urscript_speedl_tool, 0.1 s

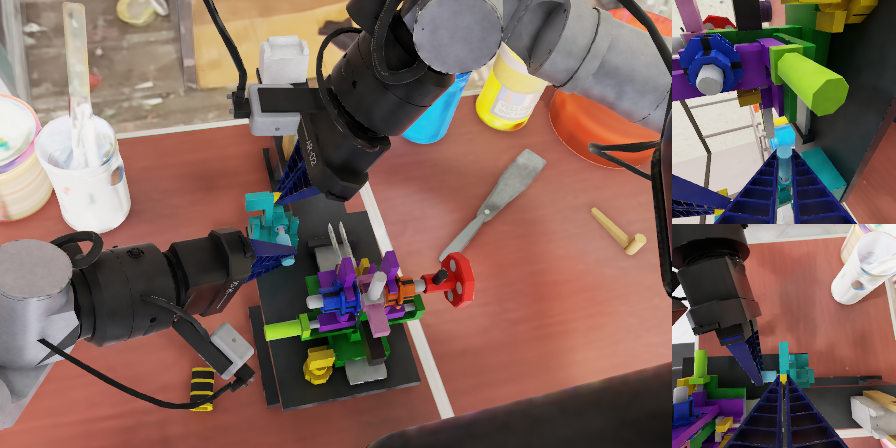R 21 588 411, -50 86 -12, -24 0 97, 5. L 34 656 376, 84 34 42, -34 94 -8, 14. Camera 856, 11 83 54, 99 -14 0

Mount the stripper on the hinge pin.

speedl(in_tool([0.000, 0.000, 0.000, 0.00, 0.00, 0.00]), a=5) # right
rq_move(255) # right
speedl(in_tool([-0.024, 0.000, 0.005, 0.00, 0.00, 0.00]), a=5) # left
rq_move(255) # left
